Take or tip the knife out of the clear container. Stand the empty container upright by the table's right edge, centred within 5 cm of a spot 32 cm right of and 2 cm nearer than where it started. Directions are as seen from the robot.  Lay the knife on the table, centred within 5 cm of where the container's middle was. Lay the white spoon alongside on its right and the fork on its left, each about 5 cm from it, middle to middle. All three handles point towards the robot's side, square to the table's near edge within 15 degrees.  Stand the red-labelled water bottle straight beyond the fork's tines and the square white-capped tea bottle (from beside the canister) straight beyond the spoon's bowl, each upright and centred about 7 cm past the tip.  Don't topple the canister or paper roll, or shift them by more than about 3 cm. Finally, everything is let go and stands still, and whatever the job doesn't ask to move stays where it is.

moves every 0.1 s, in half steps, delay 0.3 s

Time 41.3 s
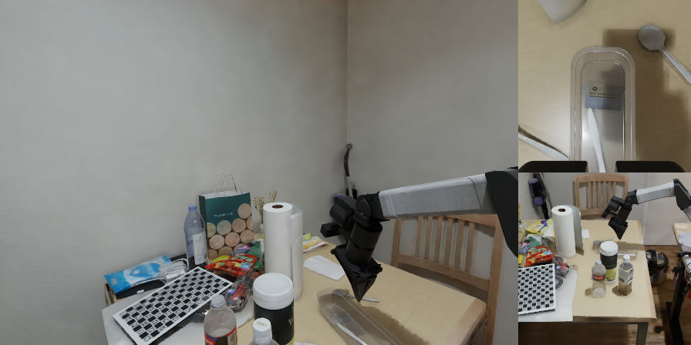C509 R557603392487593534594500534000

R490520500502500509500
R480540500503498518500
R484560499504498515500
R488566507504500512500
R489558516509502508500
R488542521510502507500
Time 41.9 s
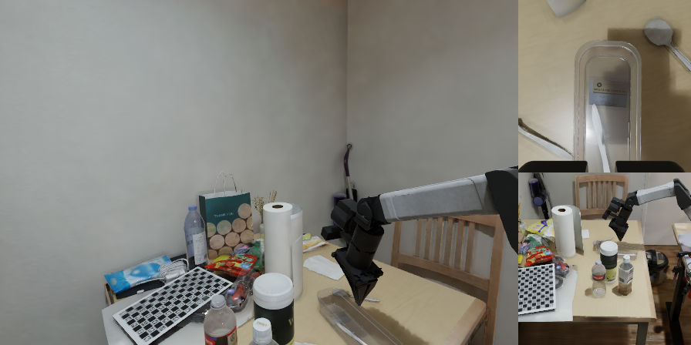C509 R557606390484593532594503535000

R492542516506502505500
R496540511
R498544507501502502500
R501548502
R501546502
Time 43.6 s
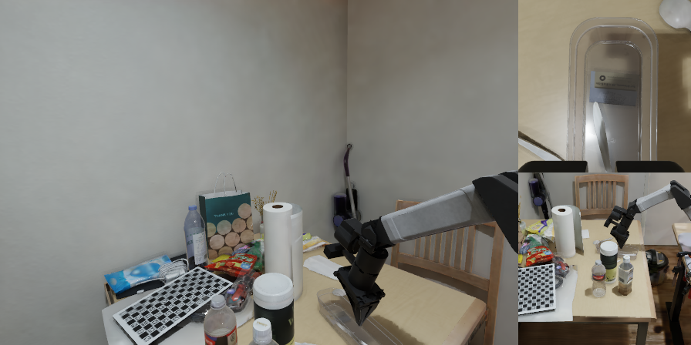C509 R557618389482593532593506536000

R498496504
R498496501
hold
hold
hold
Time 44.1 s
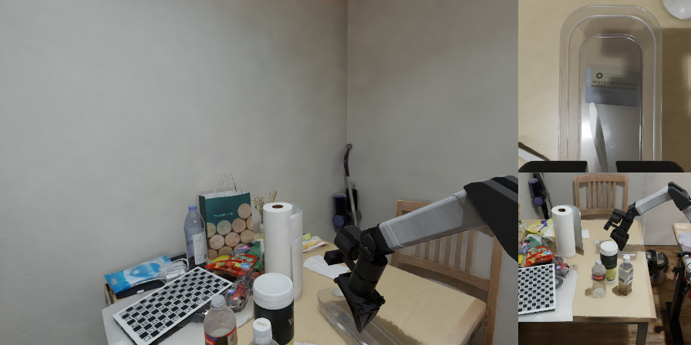C509 R557622389482593531593506535000

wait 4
R498510501502502499520
R498520504502502499520
R498522504502502499516
R498524504
R498528501
R500530500
R500532500
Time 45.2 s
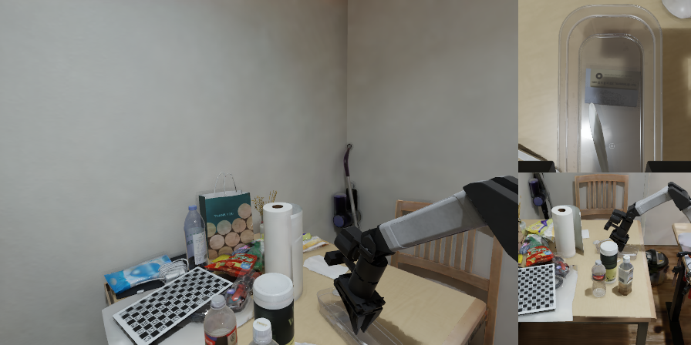C509 R557622389482593532594507534020

R498530501
R500530503
R500530500499498498500
R500530500
R500524500
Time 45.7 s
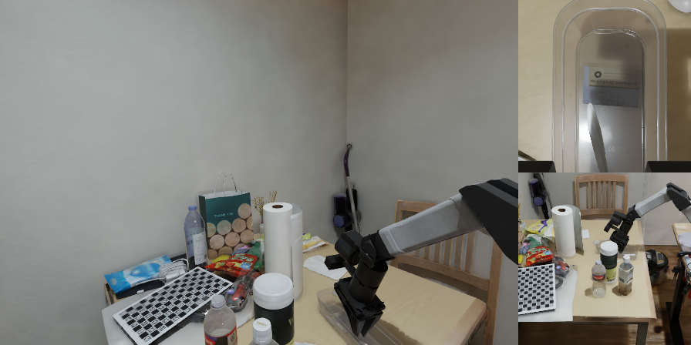C509 R557625389482593532594507534020

R500520500
R500516500
R500514500
R500514500
R500514500
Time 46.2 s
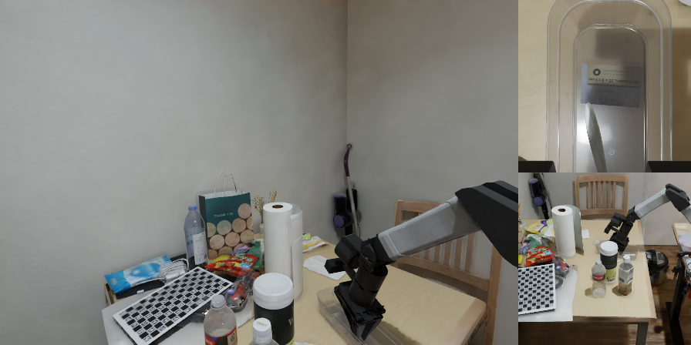C509 R557627389482593531594507534020

R500510500
R500508500
R503508500
R503508500
R500508500
R500508500
R500508500
R501506502
R500506500
R500506500
R500506500
R500508500499500498480
R500506500499500498480
R499506498497500500491
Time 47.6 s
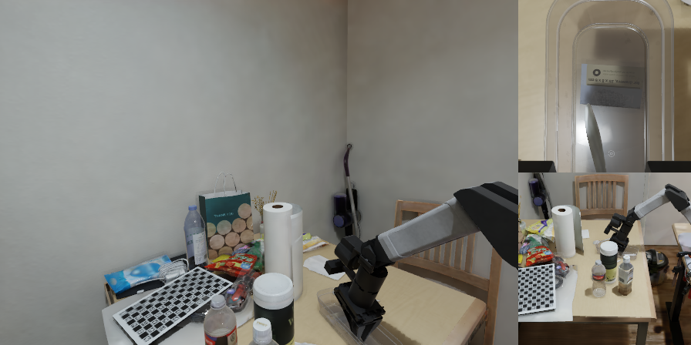C509 R557628389482593531594507534020

R499506498497502500491
R499506498497502500491
R506486488494502495491
R515466479490502490491
R516432478490502487491
R516400478492502486491
R509376486496502488491
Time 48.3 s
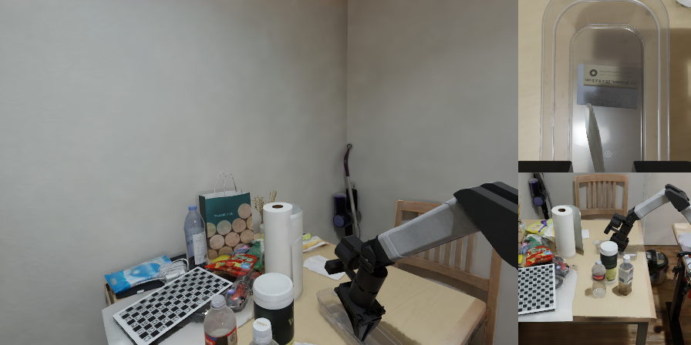C509 R557628389483593532594506534009

R502362493501500492491
R496362501508500497491
R492364506513500500491
R496386501511500502491
R499400496510500500491
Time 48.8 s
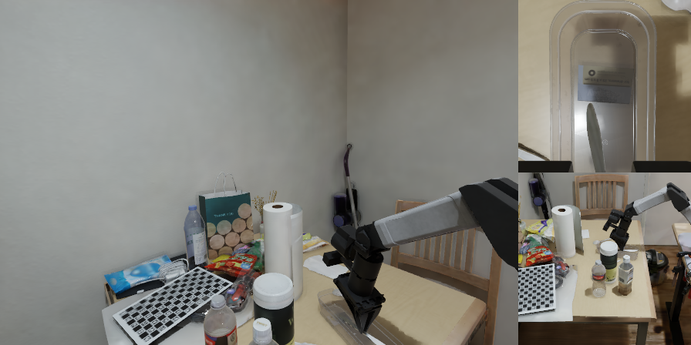C509 R558620389488595528594502534009

R502412493508500501491
R502416493508500501491
R499414496510500503491
R499414496510500503491
R497420500510500503491
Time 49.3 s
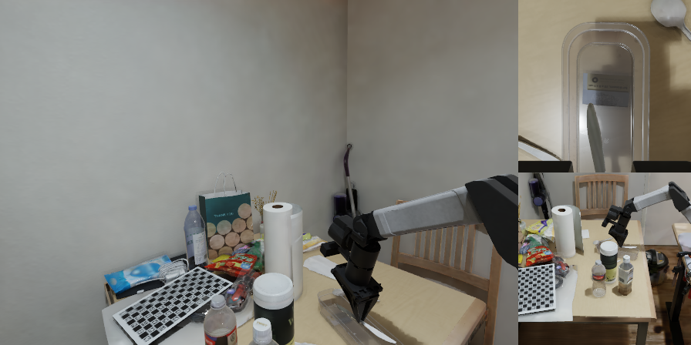C509 R557615390489595529594500534009

R498436501510500503491
R500462500
R505492494
R504510492
R504514495
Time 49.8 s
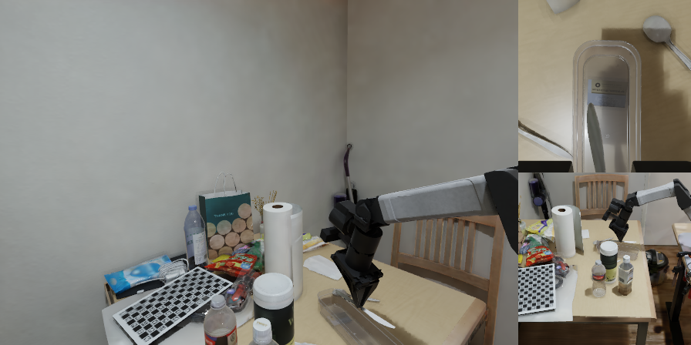C509 R557604390487593534594500534009

R500514497
R499514498
R499512498
R500512500
R500512500
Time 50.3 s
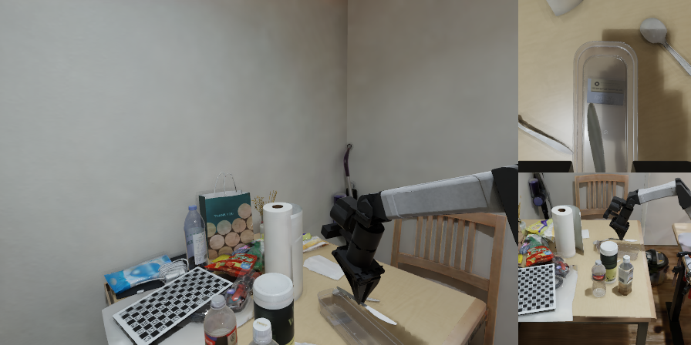C509 R557603390488593534594500534009

R500512500
R500512500
R512512503497516500491
R526514508497532500491
R541514515497548500492
R552516516497556500492
R566518518497560500492
R570518518496562498492
R570520513494562499492
R564522510493562498492
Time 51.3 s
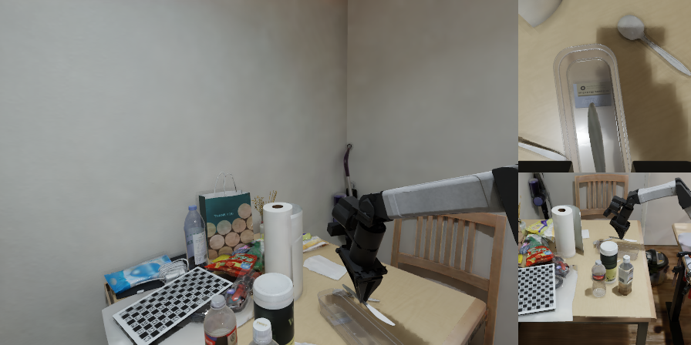C509 R560603391494593537599500517009

R563522508493560498492
R562520509494560499492
R558514512497562500492
R556506516499562498492
R555504517500562500492
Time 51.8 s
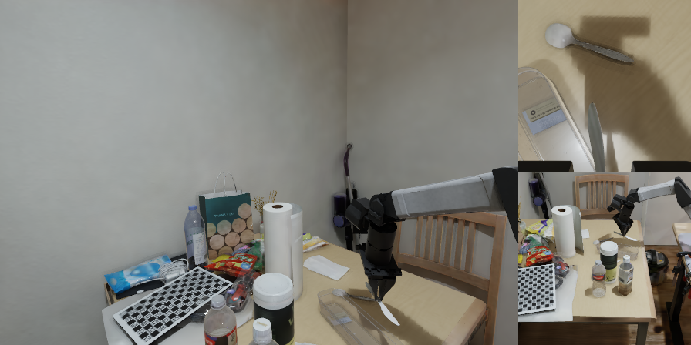C509 R571605394507593535598499482009

R551504519500562500492
R552504516500562500492
R552504516500562500492
R552504514500560500492
R551504512500560500492
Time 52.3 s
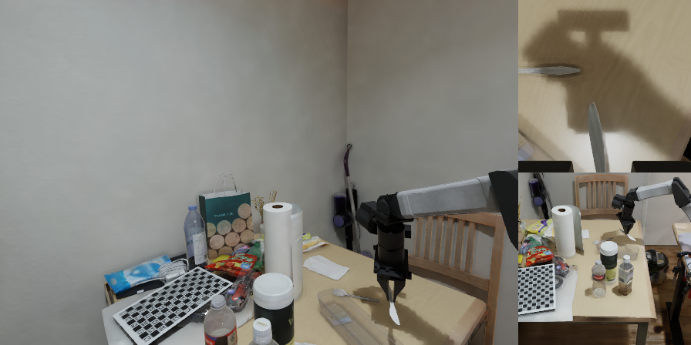C509 R580607396520593530586498449009

R550506510500562500492
R547506510499562498492
R546508508499562498492
R545508507499562498492
R545508504499562498492
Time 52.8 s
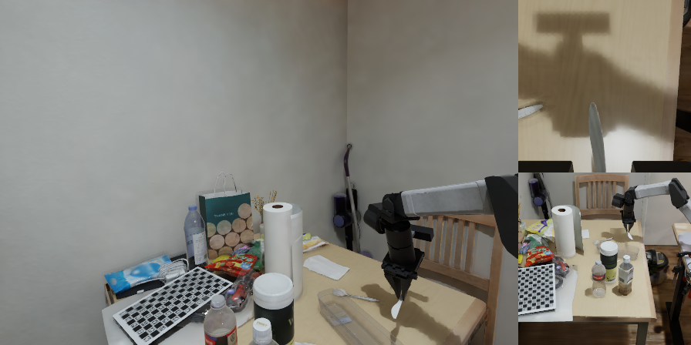C509 R588608399529593521564498423009

R544508505499562498492
R540510507502560499492
R539514509503560500492
R537526513504554499492
R534534519506548501492
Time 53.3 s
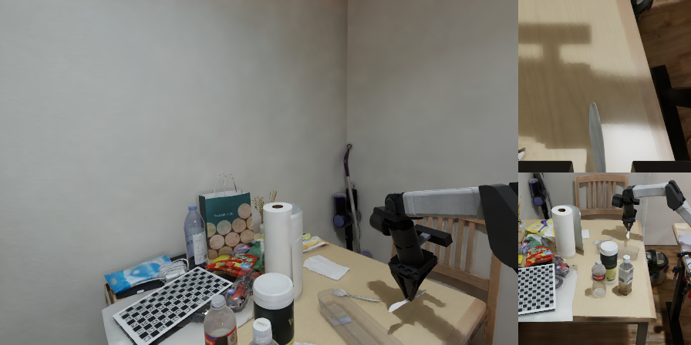C509 R595610401536593510533497406009

R527548520506534501492
R520552517506522501492
R514540515506514501492
R511542514506510501492
R511544514506508501492
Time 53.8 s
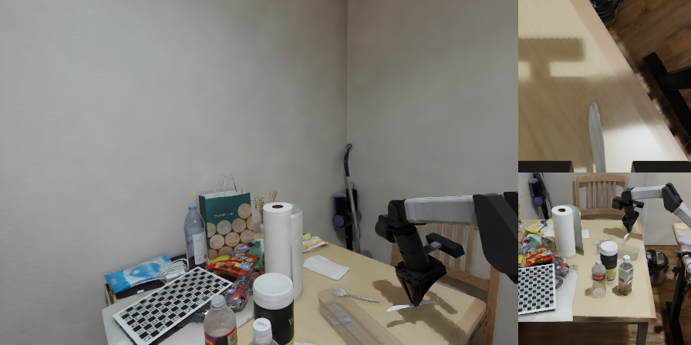C509 R599616403538593501508498400009

R511546512503506500492
R510544510
R510540510
R510534510504504502492
R510532510503504500492
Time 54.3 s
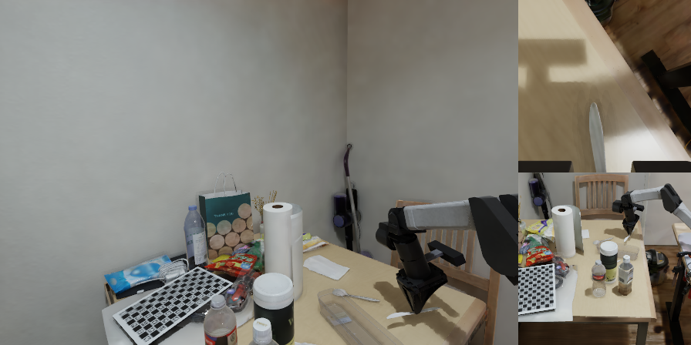C509 R599621402538593500505498400009

R510530510503504500492
R510530507
R510526507
R512522509503504500492
R511518512506506501492
